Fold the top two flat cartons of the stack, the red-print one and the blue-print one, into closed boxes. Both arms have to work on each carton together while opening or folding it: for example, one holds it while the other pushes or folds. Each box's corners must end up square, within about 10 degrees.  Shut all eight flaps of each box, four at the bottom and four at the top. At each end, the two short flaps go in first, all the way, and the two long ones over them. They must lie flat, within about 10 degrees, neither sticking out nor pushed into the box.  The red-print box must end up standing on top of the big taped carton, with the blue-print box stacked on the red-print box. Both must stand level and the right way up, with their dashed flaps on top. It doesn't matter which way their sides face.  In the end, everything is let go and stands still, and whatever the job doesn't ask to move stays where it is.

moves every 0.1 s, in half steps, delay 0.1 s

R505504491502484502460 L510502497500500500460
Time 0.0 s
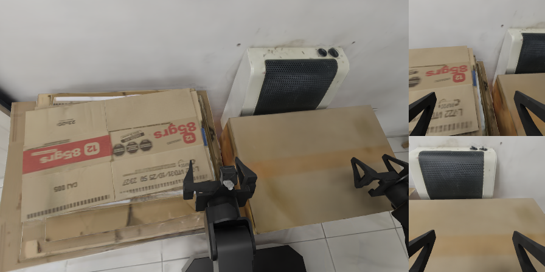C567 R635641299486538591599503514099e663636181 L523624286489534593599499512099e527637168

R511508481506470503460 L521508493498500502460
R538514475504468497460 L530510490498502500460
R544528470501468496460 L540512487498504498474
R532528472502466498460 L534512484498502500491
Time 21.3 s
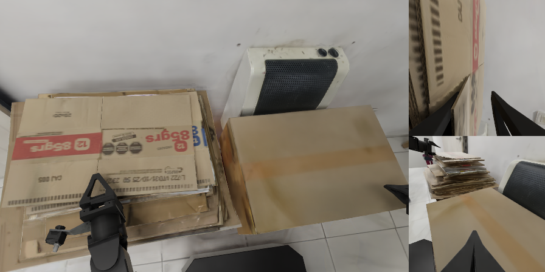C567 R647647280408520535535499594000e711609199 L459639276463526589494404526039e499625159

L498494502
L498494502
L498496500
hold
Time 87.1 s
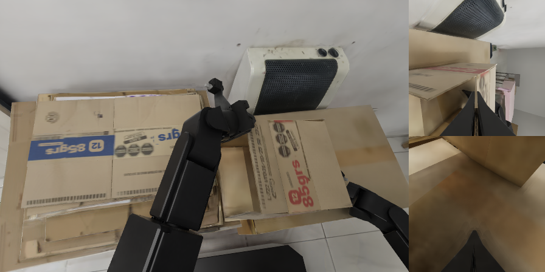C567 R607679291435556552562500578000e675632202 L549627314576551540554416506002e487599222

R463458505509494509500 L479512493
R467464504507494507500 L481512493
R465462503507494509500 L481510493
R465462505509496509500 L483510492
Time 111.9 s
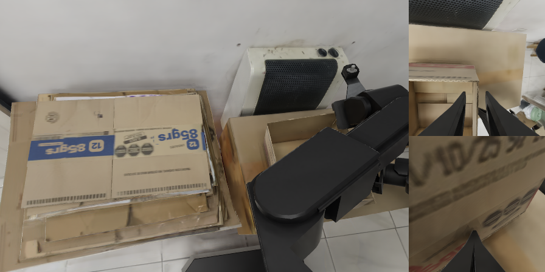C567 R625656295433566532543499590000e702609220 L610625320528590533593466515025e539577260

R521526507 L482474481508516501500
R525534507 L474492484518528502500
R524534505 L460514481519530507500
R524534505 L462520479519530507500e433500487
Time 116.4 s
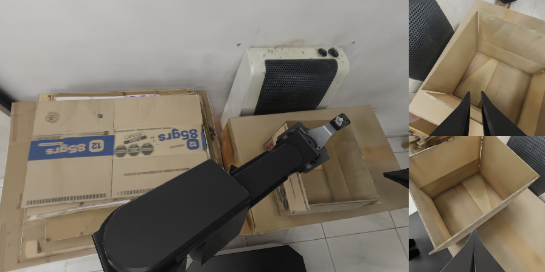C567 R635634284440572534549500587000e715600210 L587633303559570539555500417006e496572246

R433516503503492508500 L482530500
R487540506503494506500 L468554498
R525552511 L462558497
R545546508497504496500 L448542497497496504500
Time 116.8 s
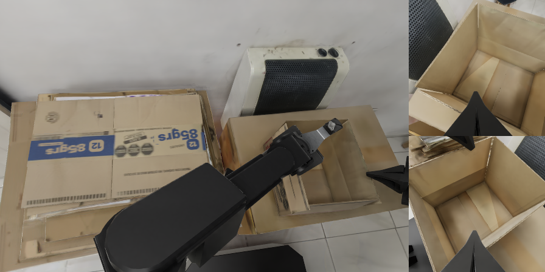C567 R626637285436569534546500589000e710605212 L585639302561569540555500416000e496574245

R556532506 L440522498
R572534508497502494500 L420530497497494504500
R577540510495504491500 L412536496497494506500
R543508498497504496500 L449506505497496504500
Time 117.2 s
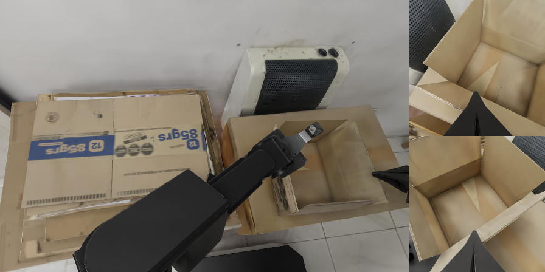C567 R635640286435568534546499589000e713601210 L576642302561569540555500416000e491574242

R508472485 L492464513
R481440477 L519428525
R475428478 L527406536506502497500
R465456463 L550420551509502495500
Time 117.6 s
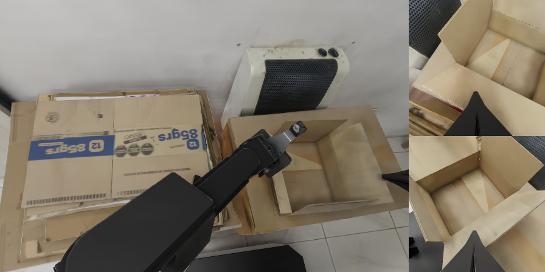C567 R638636284438571533548501588000e716598208 L569642302556573539557499418000e489572241

R453482445 L565452559507504495500
R443502430 L570480564
R452500451 L535484553
R444494454501496506500 L522478561504494501500
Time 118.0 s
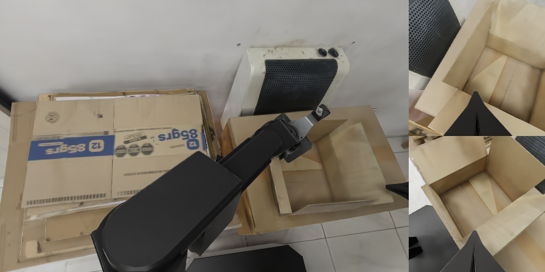C567 R633633275439571534548499588000e717599204 L581637310559571538554499416000e497571248

R442496450 L529478567
R431500428499494504500 L544478581
R443500446499494506500 L545470557
R446496452501496506500e471540478 L539470558
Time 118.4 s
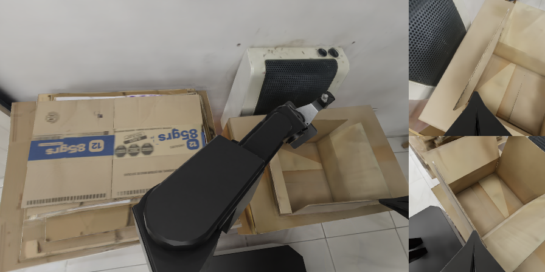C567 R625633266439572534548499588000e715603201 L587638319558572538555500417000e507571253

R446498450 L536476565
R430496432499496508500 L535478585504494499500
R446492450501496506500 L536472559
R462522481 L524502533
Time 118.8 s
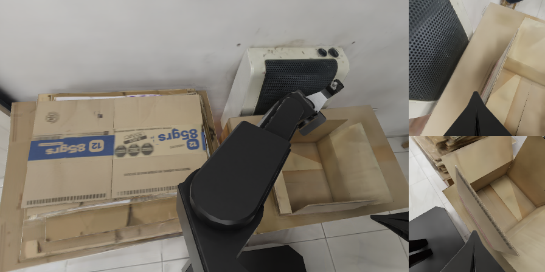C567 R618633257439572534547499588000e710609196 L594638328558572538555499417000e519571258

R470554500 L512534516
R468580498496500503500 L505560511
R476562525494500501500 L513556465
R480532556 L524528431
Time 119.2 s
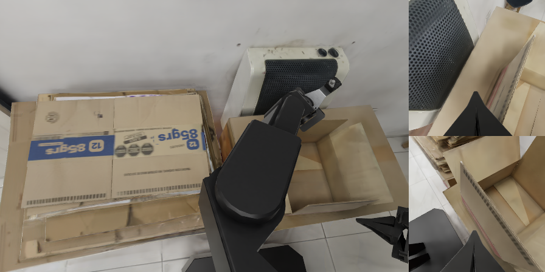C567 R614642257438571534547498588000e707613196 L595642333557570543559502419000e525573259

R480506586 L534516398496510497500
R479496566 L527516417494510497500
R479522548 L526526429496508497500
R478544545 L520528442
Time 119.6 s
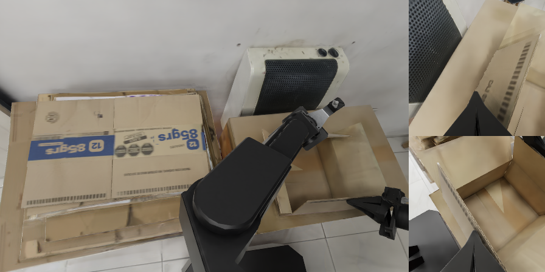C567 R613644268439571535547498588000e703615203 L598647321557571541558501418000e519577256

R478546560 L515532437
R481538554 L511542445496504497500
R483538536 L509534461e494532483
R483536524 L507522477e498524488
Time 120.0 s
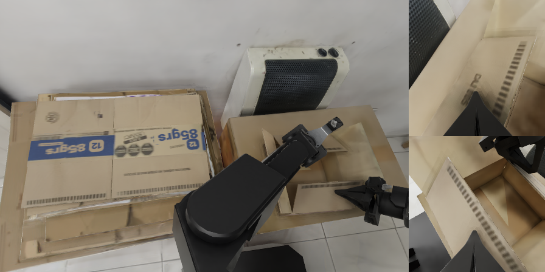C567 R612652276438571534547499588000e700616208 L600655312558571540556501417000e517583253

R481528518 L508516485
R480520515 L505512493
R480518511 L504510497
R480514511 L503512496
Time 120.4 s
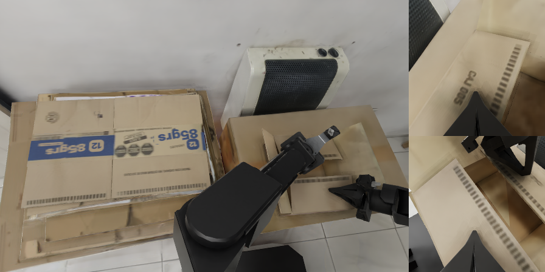C567 R612658278438571534547499588000e698617209 L601659309559570540556500417000e517586251

R481508509 L498512500
R479506509 L500510500
R479506509 L502508502
R479508507 L506510499
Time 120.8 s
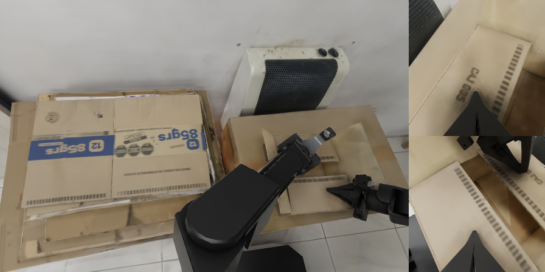C567 R612661279439571534548500588000e698618209 L599661309558570541557500418000e518587251

R479508507 L508512497
R479504507 L508508497
R477500505 L508502499
R479496507 L508496501
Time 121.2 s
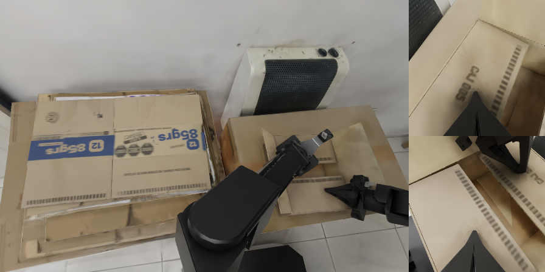C567 R612663279439572534548500588000e697618209 L599664309558571540557500418000e518588251

R479496507 L508494501
R477496507 L508494501
R479496507 L508494501
R483494504 L506496501
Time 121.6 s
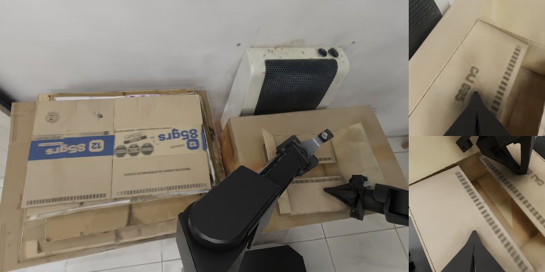C567 R611662279438571534547499588000e696618210 L600664308558570540557500418000e519588251

R494498503 L502496502
hold
hold
hold
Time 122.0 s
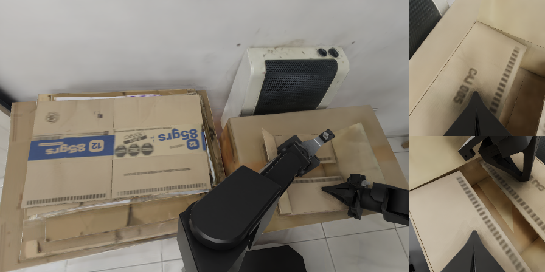C567 R610662280438571534547499588000e696619210 L600663308559570540557500418000e518588251

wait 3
R518466502 L482466496
R535434507 L465432493
R547402512 L457400492
R567398523506502499500 L449388505
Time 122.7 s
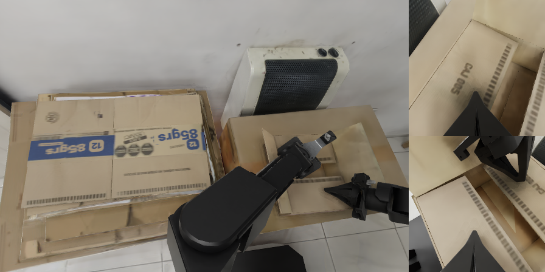C567 R611656279437571531546502589000e697617211 L597659306558572539556499417000e514586250

R564400521506502499500 L460390497504502497500
R557402514506500499500 L468396486
R566432517 L454428480
R580462523506500497500 L438458482
